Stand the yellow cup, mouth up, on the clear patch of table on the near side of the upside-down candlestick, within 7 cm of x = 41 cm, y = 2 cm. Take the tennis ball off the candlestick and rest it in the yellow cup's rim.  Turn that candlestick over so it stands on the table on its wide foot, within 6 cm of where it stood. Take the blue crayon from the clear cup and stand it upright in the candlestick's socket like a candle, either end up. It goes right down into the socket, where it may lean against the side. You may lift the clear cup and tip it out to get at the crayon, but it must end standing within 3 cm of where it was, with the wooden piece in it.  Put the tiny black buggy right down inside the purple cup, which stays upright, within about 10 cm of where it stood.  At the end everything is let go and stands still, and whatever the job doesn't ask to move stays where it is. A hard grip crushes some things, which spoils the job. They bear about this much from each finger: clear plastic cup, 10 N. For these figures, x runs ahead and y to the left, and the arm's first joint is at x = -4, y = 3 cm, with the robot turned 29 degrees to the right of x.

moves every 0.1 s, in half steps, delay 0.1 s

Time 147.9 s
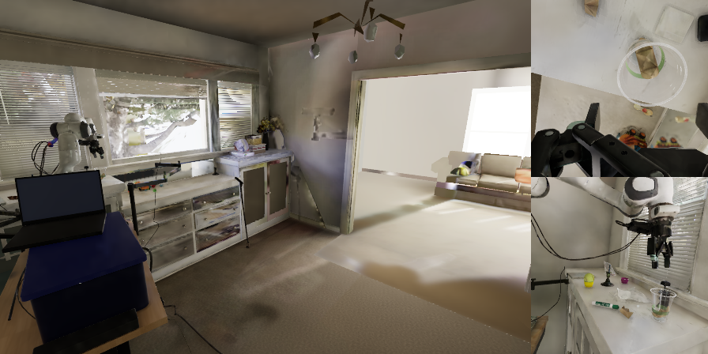C515 R142604807507599515410500544088e181532685

hold
hold
hold
hold
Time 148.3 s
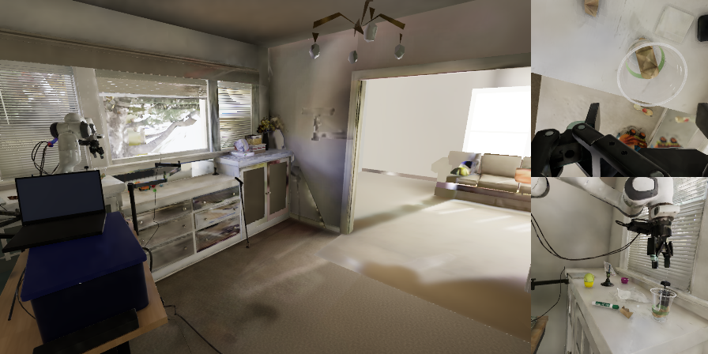C515 R142604807507599515410500544088e181532685

hold
hold
hold
hold
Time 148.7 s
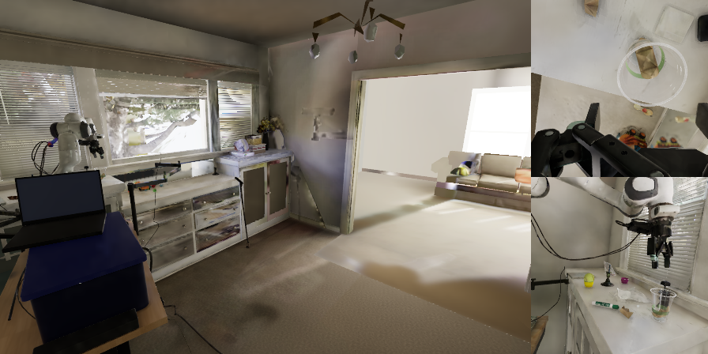C515 R142604807507599515410500544088e181532685

done
